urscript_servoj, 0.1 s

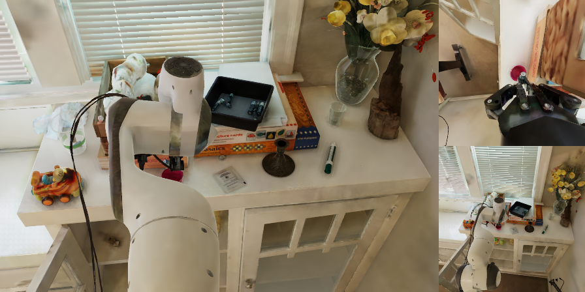R joints 9 21 -25 -78 16 110 84, 715 -110 479, 24 7 -97, 96 -17 22, 13. Camera 84 -11 1170, 67 -23 -71, -33 -94 0
servoj([0.1576, 0.3580, -0.4308, -1.3649, 0.2713, 1.9158, 1.4582])
rq_move(217)

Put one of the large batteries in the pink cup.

servoj([0.1603, 0.3430, -0.4246, -1.4210, 0.3224, 1.9641, 1.5226])
rq_move(255)
